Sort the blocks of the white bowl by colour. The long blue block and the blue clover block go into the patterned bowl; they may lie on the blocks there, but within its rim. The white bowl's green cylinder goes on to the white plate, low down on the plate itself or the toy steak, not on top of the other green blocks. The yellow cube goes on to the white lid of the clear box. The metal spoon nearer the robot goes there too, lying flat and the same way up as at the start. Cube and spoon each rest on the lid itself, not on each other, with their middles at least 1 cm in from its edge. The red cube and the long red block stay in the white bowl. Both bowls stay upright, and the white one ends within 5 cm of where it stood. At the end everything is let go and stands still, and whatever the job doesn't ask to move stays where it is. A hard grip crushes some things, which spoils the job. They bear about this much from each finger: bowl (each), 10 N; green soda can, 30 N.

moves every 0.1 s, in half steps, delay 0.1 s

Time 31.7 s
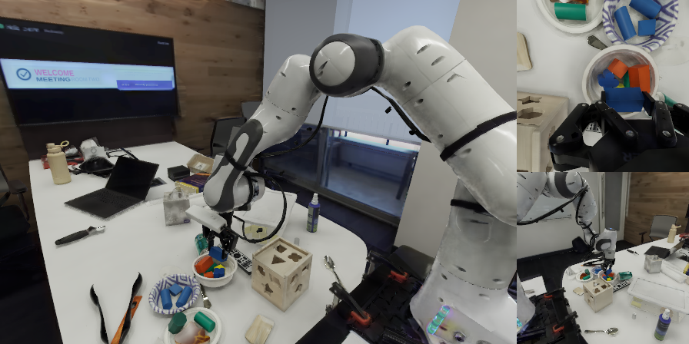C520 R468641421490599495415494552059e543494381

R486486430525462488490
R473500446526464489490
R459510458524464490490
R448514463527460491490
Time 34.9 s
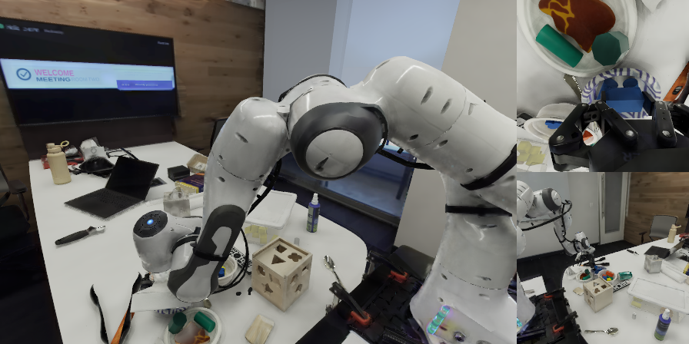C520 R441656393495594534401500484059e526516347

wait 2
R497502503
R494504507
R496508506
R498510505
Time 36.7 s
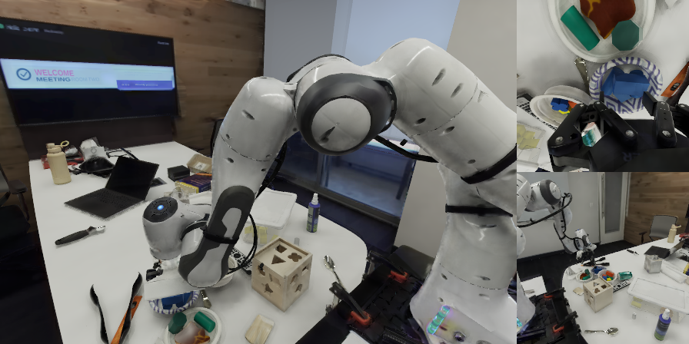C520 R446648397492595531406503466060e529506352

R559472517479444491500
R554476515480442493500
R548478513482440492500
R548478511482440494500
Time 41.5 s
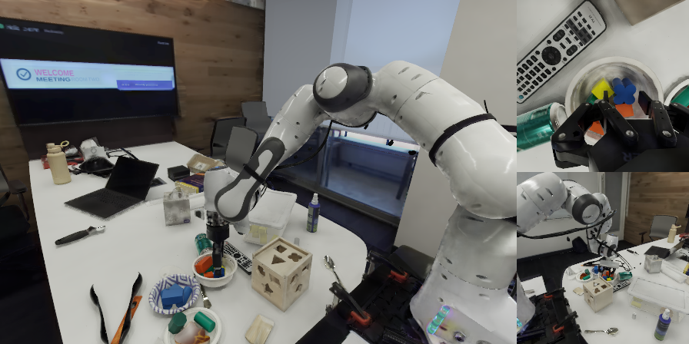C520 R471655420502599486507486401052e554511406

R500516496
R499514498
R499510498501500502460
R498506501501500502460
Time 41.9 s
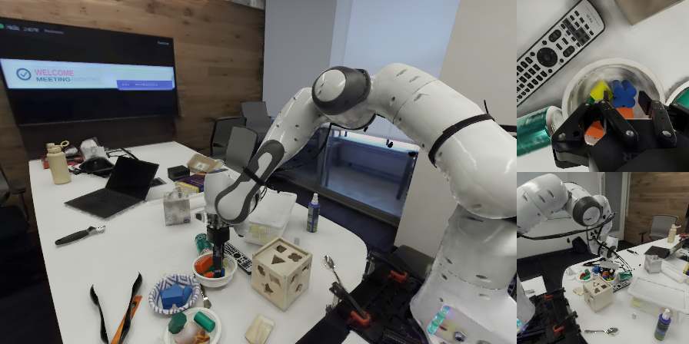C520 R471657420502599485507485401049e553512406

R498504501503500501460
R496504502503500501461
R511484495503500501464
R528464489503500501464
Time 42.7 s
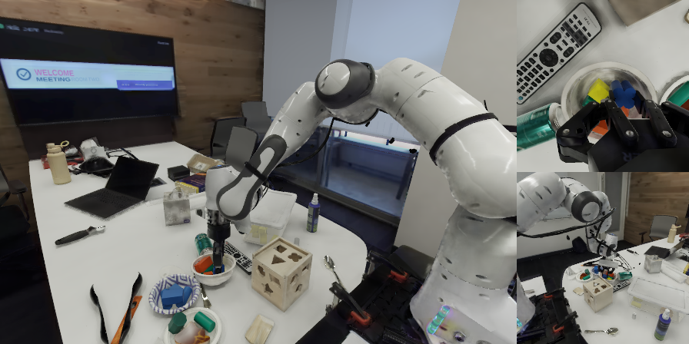C520 R471649419499599486502486401036e555506404

R466400464508552503490
R453420459509554505490
R440446460509552505490
R433464469508552503490
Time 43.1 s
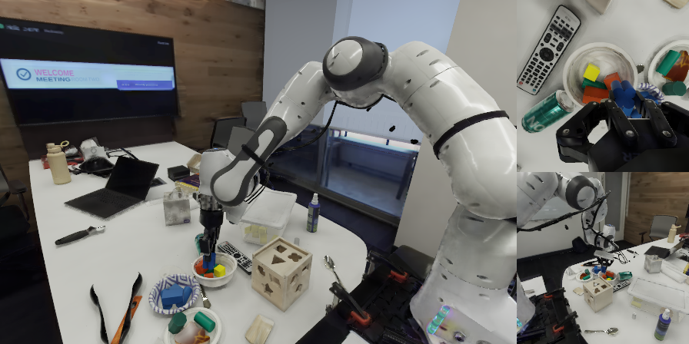C520 R461637415493599489479488403036e554498399

R429488479510552503490
R422502489510552504490
R417522493510552504490
R415540492509552507490
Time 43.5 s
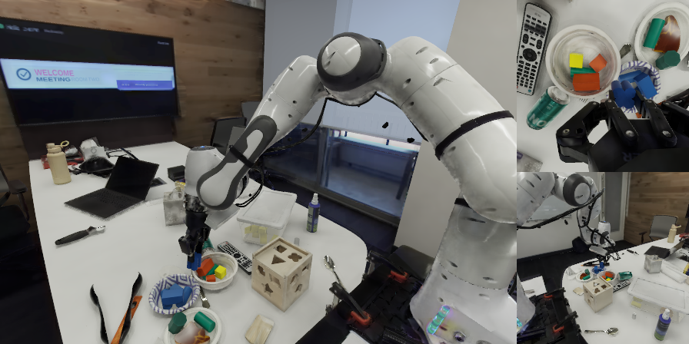C520 R451635410490599495456491411036e547499392

R422554495508550508490
R433560500508546508490
R455546506504534505490
R464540508504528505490
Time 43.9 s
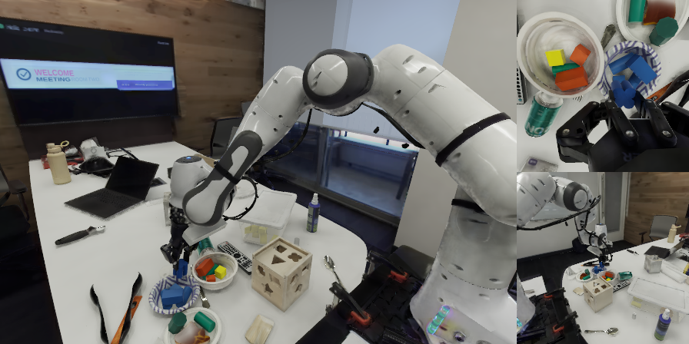C520 R442643408487599500439492421036e540505387

R471536510504526505490
R479526511504520505490
R483526505503516503490
R484526504503512503490
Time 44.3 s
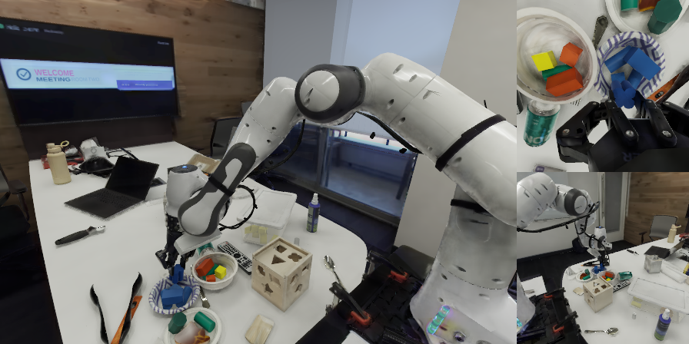C520 R439647409486599502433492427036e537510385

R486524503503512503490
R488524503503510503490
R488522503503510503490
R493522503503508503490
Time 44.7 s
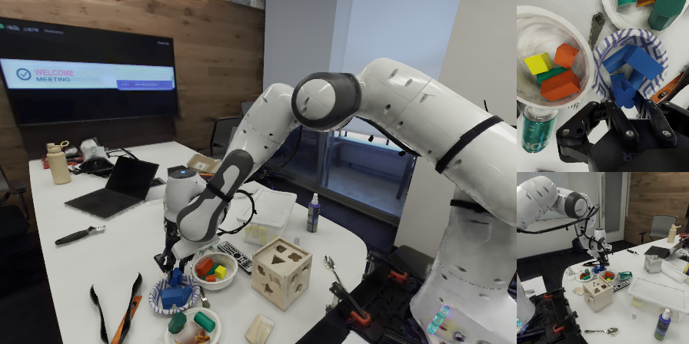C520 R438650409486599502431492429036e536513384

R494520502503506503490
R496518502503506501490
R497512503503506501490
R495506504503506501490
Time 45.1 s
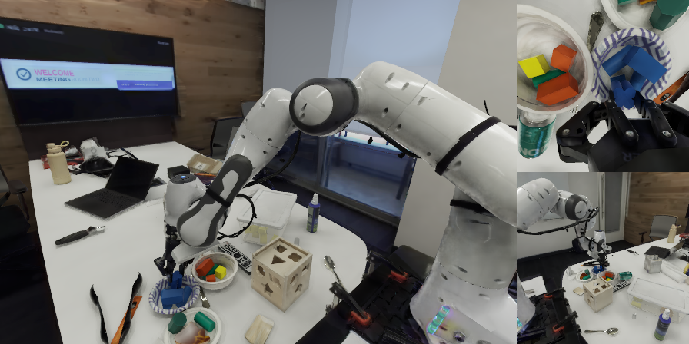C520 R438653408486599503430492429036e535515384

R495502504503506501490
R497500503503506501490
R496500502503506501490
hold
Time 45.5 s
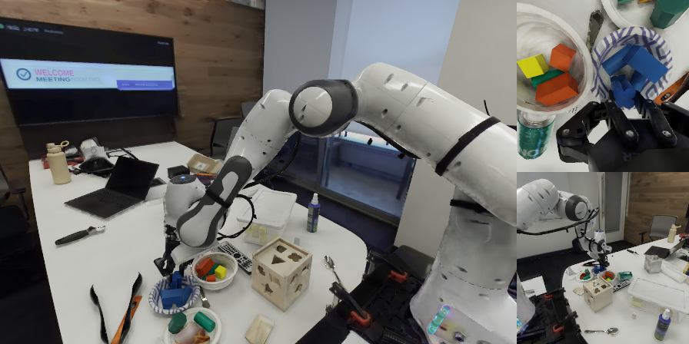C520 R438653409486599503430492430036e535516384

hold
hold
hold
hold
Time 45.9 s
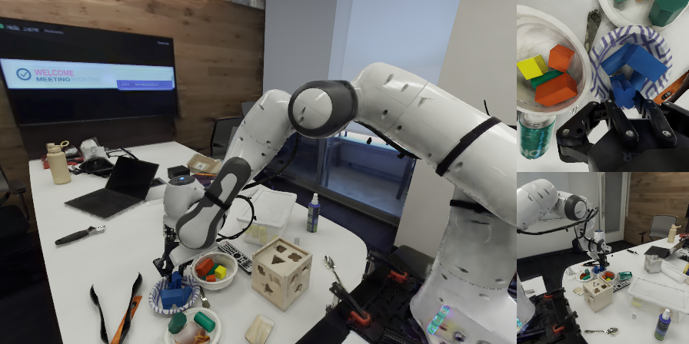C520 R438653409486599504428492431036e534516383

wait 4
R500508500
R498516501
R499518503
R499518503
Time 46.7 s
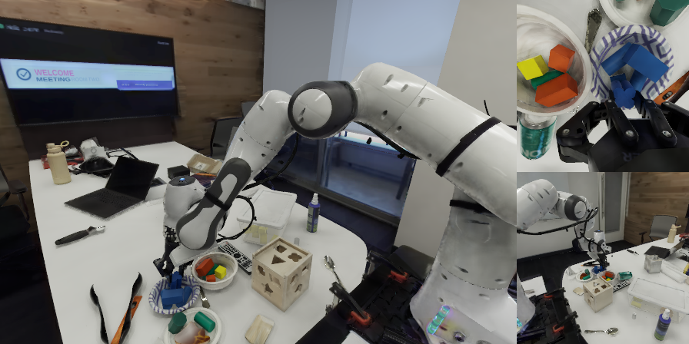C520 R438654409486599504428493431036e534516383

R499512503501498502514
R498508501501498502513
R498506501500498500513
R500506500500498500507
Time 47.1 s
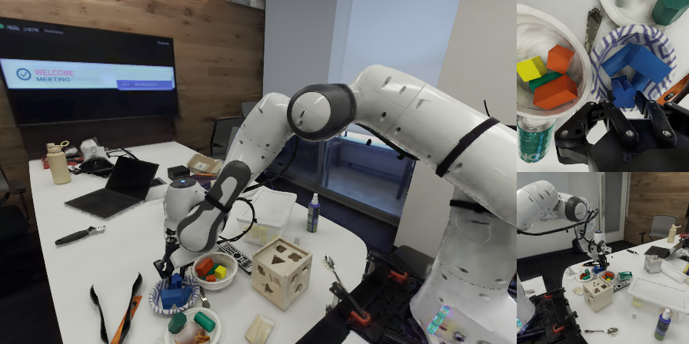C520 R438655409485599504428492431049e534517383

R516486491
R532468483
R549442488500494496500
R568420496501490491500
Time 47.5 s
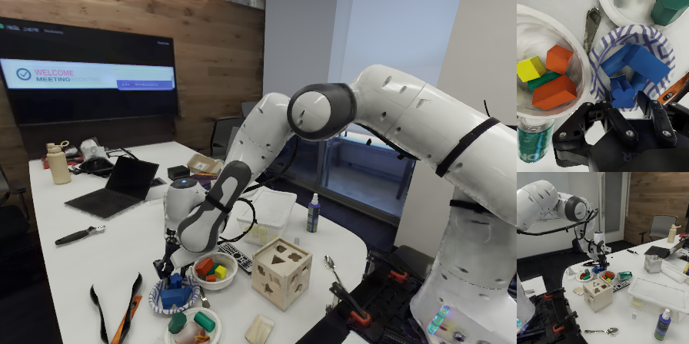C520 R438654408484599504428492431049e535515383

R585418517501486487500
R602428534502480484500
R616452541501476480500
R621472541500474478500
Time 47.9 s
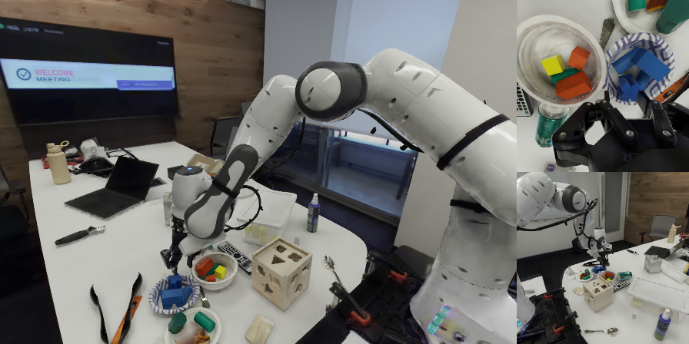C520 R447646413488599505432495427049e538506384

R619488538500472478500
R615496533500472478500
R604498527501474480500
R587498523499476483500
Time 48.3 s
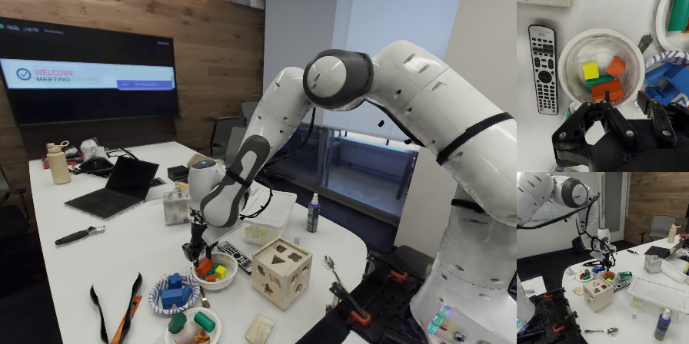C520 R461647421496600505439501420049e543502388

R575498519500478485500
R558504515501482487500
R548508511502484488500
R538512508501486491500
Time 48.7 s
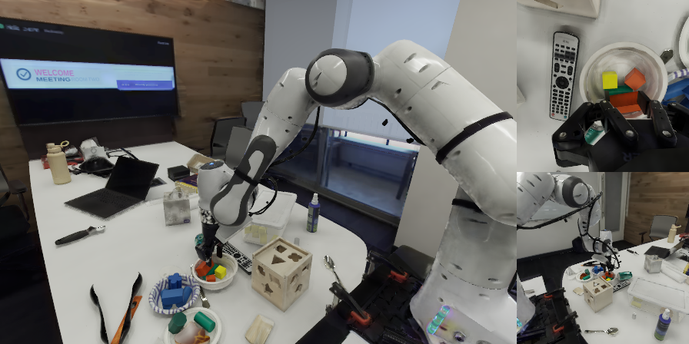C520 R468649425500600505445504417049e544502391

R529514508501488491500
R521516509500490494500
R515516509500492494500
R508516510500492496500
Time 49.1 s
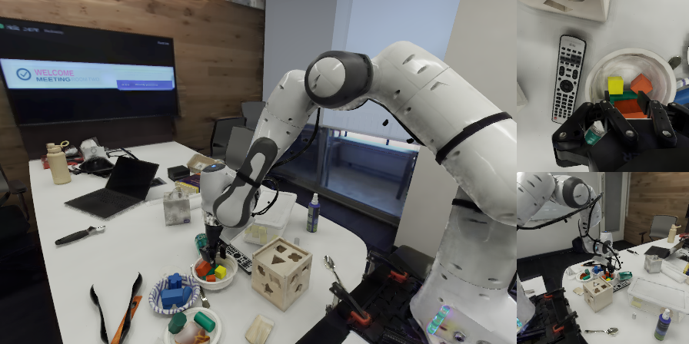C520 R470651425502600504446505416049e544503391

R503516512500494496500
R501516513501494497500
R501512513501494497500
R502508510501492497500
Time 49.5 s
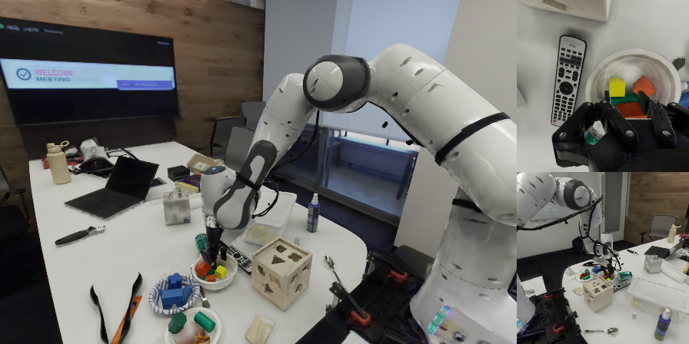C520 R470653426502600504446505416049e544504392

R501504508501492497500
R503502507501492497500
R503500507501494497500
R503500507501494497500
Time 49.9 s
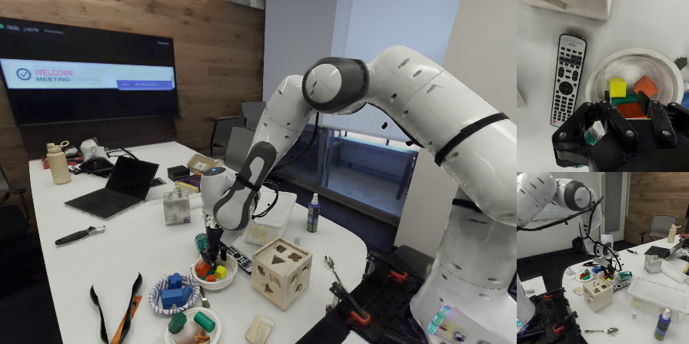C520 R470654426502600505447505415049e544505392

R504500505501494497500
hold
hold
hold
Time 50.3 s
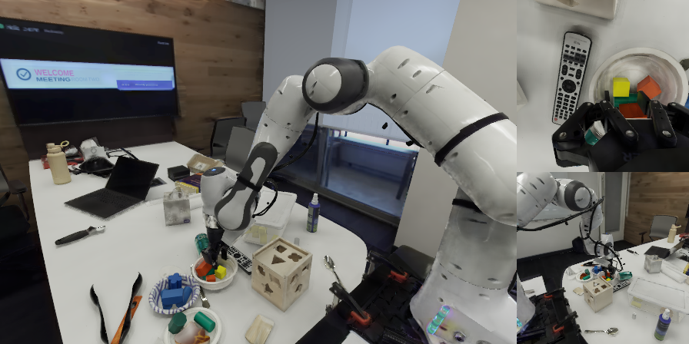C520 R471654427503600506449506414049e544505392

R498500494
R498500496
hold
hold
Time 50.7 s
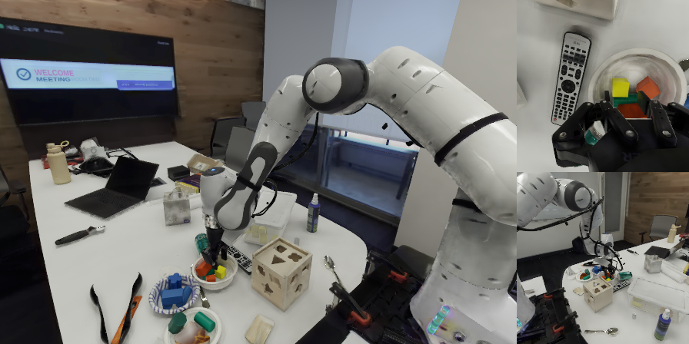C520 R471654427503600505449506414049e544505393

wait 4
R499524503498502501490
R500546504498502501490
R498544505498502501492
R496534506
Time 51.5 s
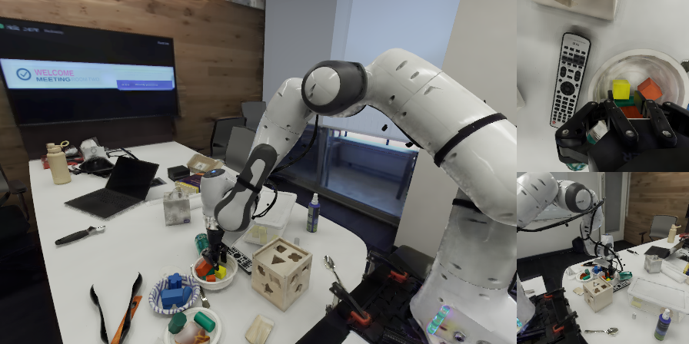C520 R472658427504600504449506414039e544507393

R493518505
R492506506
R493500503
R494500502
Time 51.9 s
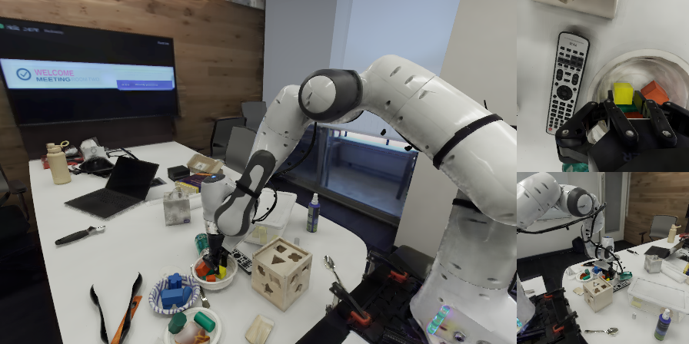C520 R471660427504600504449505414039e543510394

R494506502
R494514502
R496518502
R498522501
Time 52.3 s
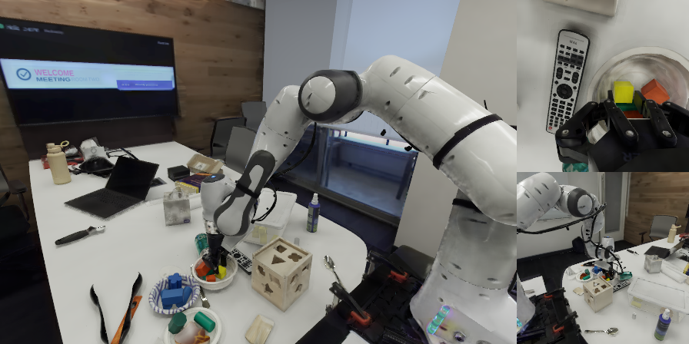C520 R471661428504600504449505414039e543511394

R498520501
R500516500
R499512503501500502461
R499508503501500502461
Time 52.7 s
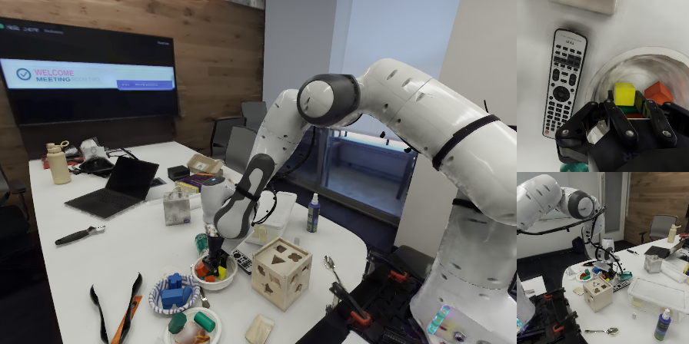C520 R471663427503600503449505414036e542513394

R500504504501500502464
R500504504501500502471
R513488495501500502471
R528472484501502502471
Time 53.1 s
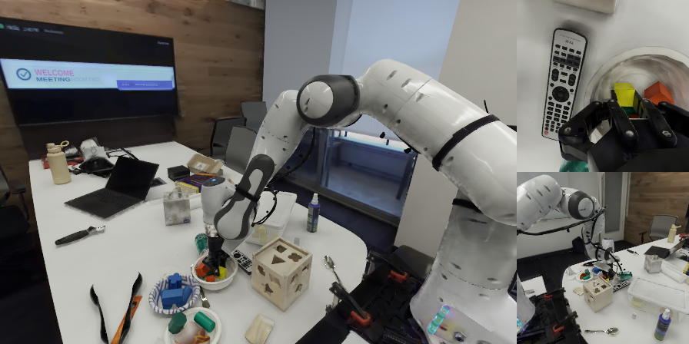C520 R471663427503600504449505414029e543512394

R534434484500500500490
R541396483
R548362513499496498490
R558344537497494499490
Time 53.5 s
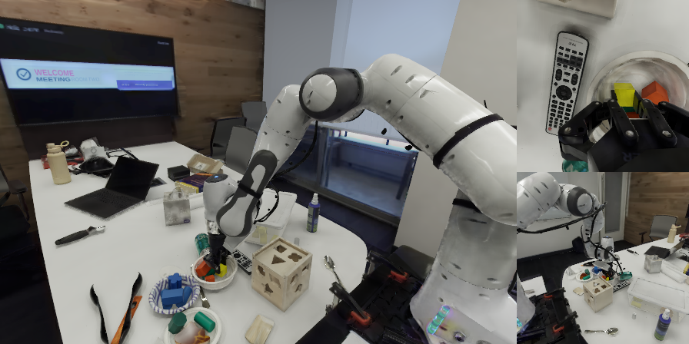C520 R471655428501600505449504414029e546506395

R570358549497492497490
R576380553494494496490
R574410549494494496490
R568432545492494497490
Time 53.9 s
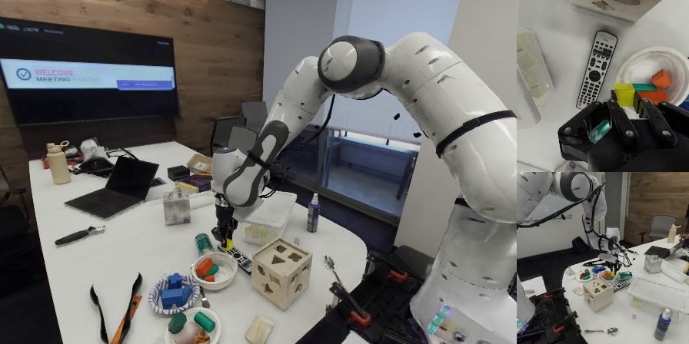C520 R478638441500600505453505412029e554495397

R561444542492494497490
R552450548492496497490
R544450553492496497490
R542450556493496499490
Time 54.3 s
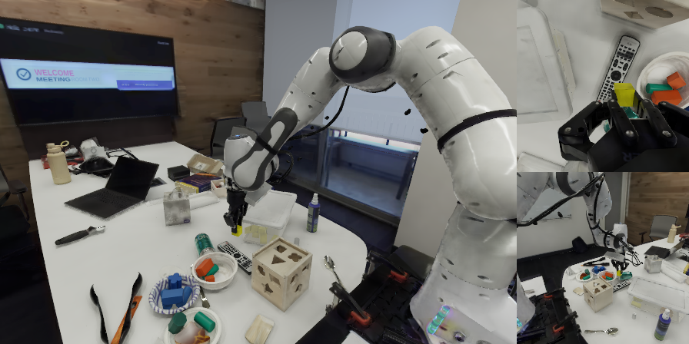C520 R485632451500600504456504410029e561491400

R541450559495496498490
R543456562495496498490
R541460563493494499490
R536474567493494499490
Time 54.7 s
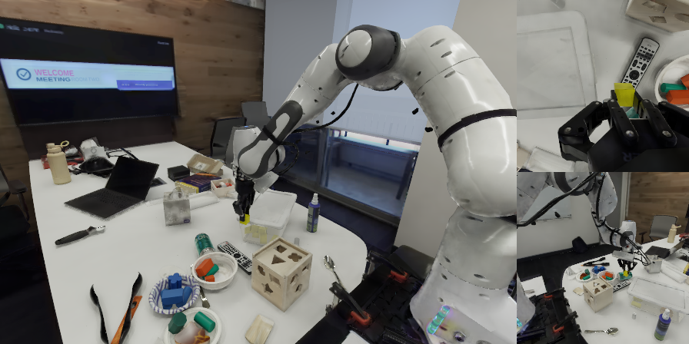C520 R492627464500600504458504409029e566490403

R531486571493494499490
R528500568492496501490
R521512563492496501490
R512514539492498501490
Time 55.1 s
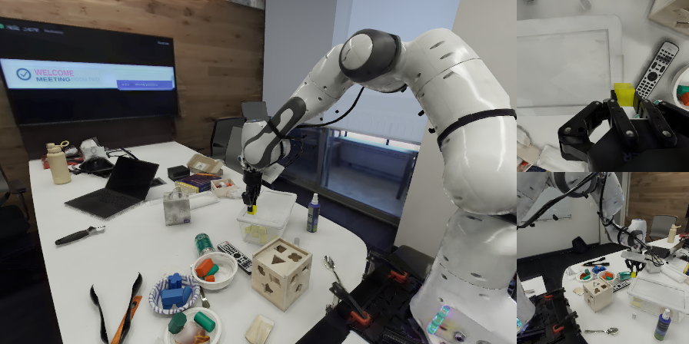C520 R498625476500600504462503408029e569492407

R508518531492498501490
R506516526492498501490
R505514524492498501490
R507514521494500500490
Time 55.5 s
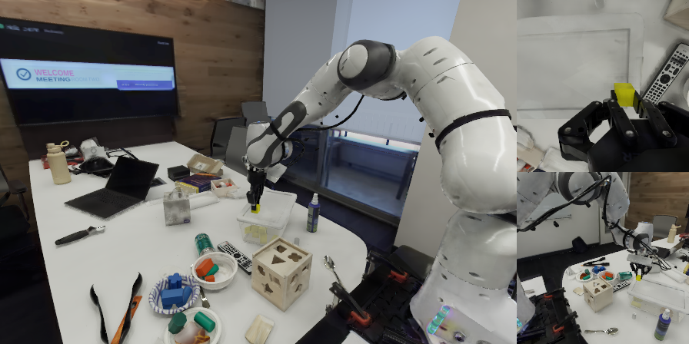C520 R501628482500600503463503407029e571497410

R504512516494500500490
R502512510494500500490
R500512504494500500490
R499512503494502500490
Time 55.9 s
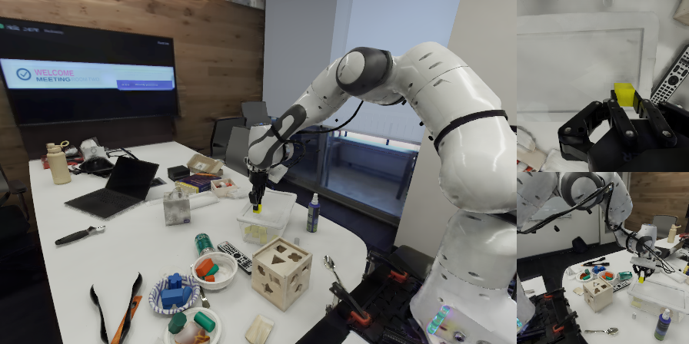C520 R502630486499600503464502407029e571500412

R499514498494502500490
R500514494494502500490
R499512492
R498506490
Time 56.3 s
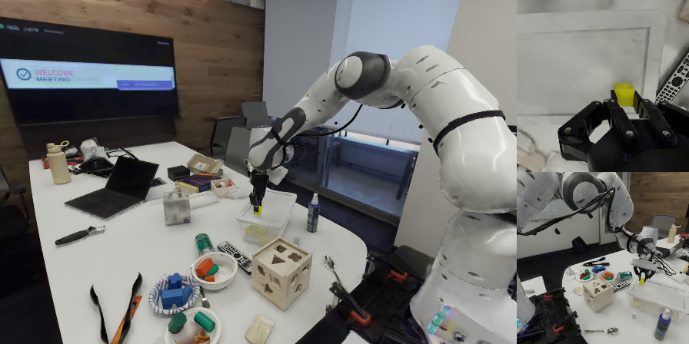C520 R503633487499600502464501407029e571501413

R496502491
R496498491
R497496493
R497496493
R497496493
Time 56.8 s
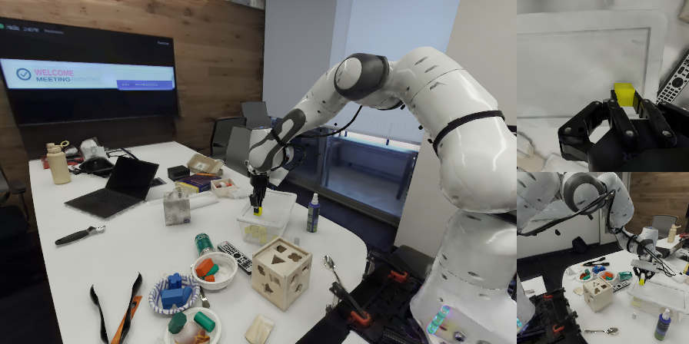C520 R503633487499600502463501407029e571502413

R497496493
R497498493
R498498494
R498498496
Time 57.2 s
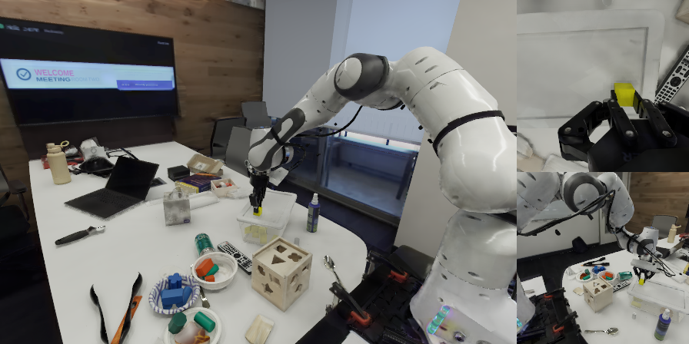C520 R503633486499600500463499407029e571502413

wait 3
R499504503
R498510505
R497512503
R499514503
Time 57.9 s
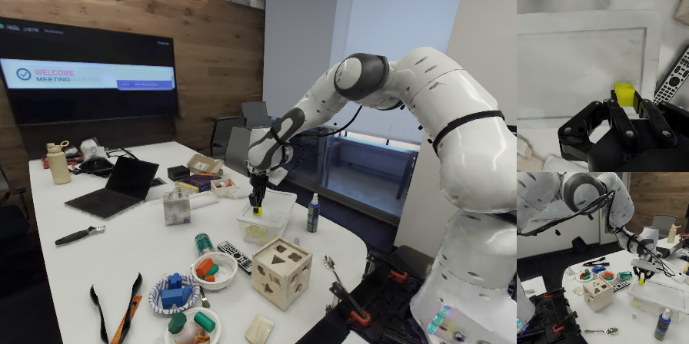C520 R502633486499600500463499407029e571502414

R499512503502500499518
R499510503502500499518
R498506505502500499518
R498506505502500499511
